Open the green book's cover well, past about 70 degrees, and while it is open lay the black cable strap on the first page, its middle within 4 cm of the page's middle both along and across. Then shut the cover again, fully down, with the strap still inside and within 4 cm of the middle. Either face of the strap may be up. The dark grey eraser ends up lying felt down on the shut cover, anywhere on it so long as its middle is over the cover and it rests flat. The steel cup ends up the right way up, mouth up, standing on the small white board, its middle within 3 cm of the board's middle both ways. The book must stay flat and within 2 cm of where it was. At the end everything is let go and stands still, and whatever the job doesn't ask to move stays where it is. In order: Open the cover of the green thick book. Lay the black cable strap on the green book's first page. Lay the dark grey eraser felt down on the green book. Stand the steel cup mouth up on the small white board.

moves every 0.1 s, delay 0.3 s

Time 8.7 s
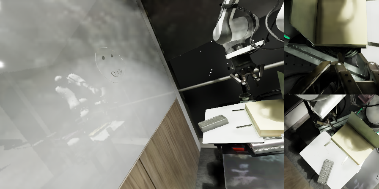C511 R616582389473588461416498554030e645433341

R519532509500498495500
R516521508501498496500
R513513506502498497500
R510509505503498498500
R509507504503498499500
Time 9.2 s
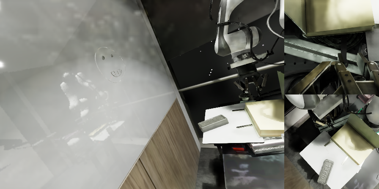C511 R619594391473588460418500557030e637433356

R508506503503498499500
R507506501
R505505500
R503503498
R501502498
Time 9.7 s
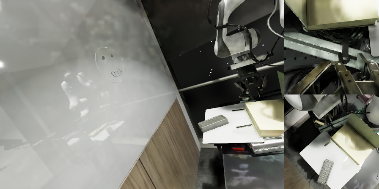C511 R621595393474589462417500556030e636433359

hold
hold
hold
hold
hold
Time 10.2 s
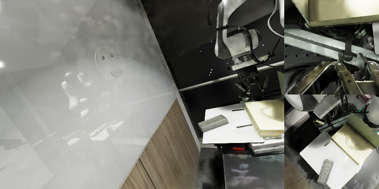C511 R622596392475589462417500556030e635433360

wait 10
R496503496
R493507492
R493511491
R495514493
R499513496
R503512498
R504510499498498498500
R504509500
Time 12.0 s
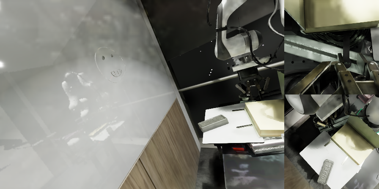C511 R619598390472589464418497557030e634434361

R503508501
R503508502
R503507503
R503506503
R503506503
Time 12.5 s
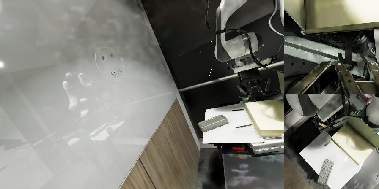C511 R619599389472589464418498557030e632434363

R503505504
R503505503
R502504502
R501503501
R501502500
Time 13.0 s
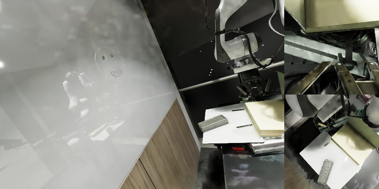C511 R620600390474589463417499556030e631435364

R501500500
R501499500
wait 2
R501499499499500500470
R501499499499500500470
R501499499499500499474
R501499498499500499480
